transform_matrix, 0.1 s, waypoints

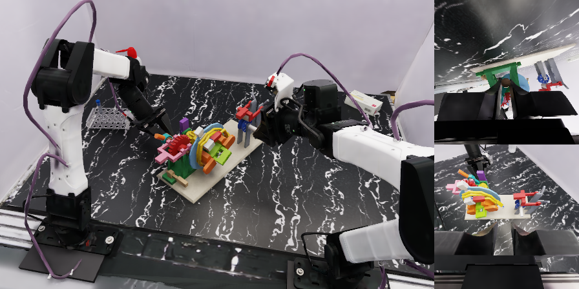R 285 -96 176, 53 77 -37, 83 -55 5, 33. L 323 171 67, -8 -53 -84, 83 -50 24, 18. Camera -351 -97 716, 71 13 -69, 18 -98 0
right matrix: 0.161 0.835 0.527 0.285 0.335 -0.548 0.767 -0.096 0.928 0.053 -0.368 0.176; gripper: 0.033
left matrix: 0.552 0.830 -0.078 0.323 0.681 -0.502 -0.533 0.171 -0.482 0.241 -0.842 0.067; gripper: 0.018

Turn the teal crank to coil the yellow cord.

right matrix: 0.160 0.835 0.526 0.285 0.331 -0.547 0.769 -0.096 0.930 0.051 -0.363 0.176
left matrix: 0.551 0.832 -0.064 0.317 0.678 -0.491 -0.547 0.173 -0.486 0.258 -0.835 0.063; gripper: 0.000
